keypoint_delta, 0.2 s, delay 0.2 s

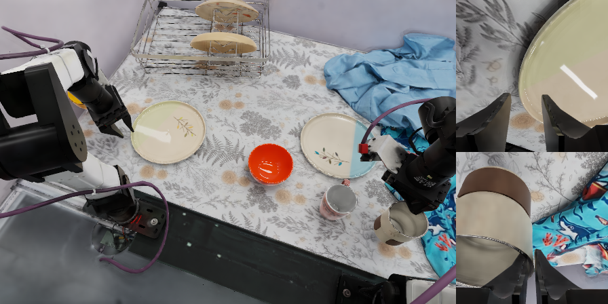R 379 571 196, -2 100 -3, 63 4 77, 5. L -269 640 428, 11 98 19, 85 -19 49, 26. Camera 697, 0 87 49, 100 0 0

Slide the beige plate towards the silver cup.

R500500500503500504497500496 L504499486503504473511500476
